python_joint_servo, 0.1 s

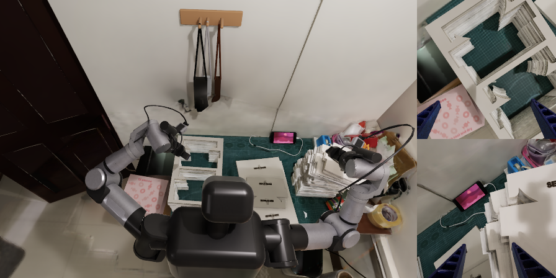R joints -21 -68 -48 -99 -67 104 -60, 395 -539 390, 71 -7 -70, -43 -83 -35, 52. L joints -77 74 -34 -111 93 92 66, 412 173 343, 35 -24 -91, -57 -82 0, 103. Camera -186 34 1368, 55 0 -84, 3 -100 2
right.servo_j([-0.359, -1.190, -0.836, -1.736, -1.177, 1.811, -1.052])
right.gripper.move(0.052)
left.servo_j([-1.348, 1.298, -0.596, -1.945, 1.620, 1.608, 1.145])
left.gripper.move(0.103)

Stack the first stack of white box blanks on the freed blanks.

right.servo_j([-0.256, -1.206, -0.973, -1.762, -1.130, 1.817, -1.196])
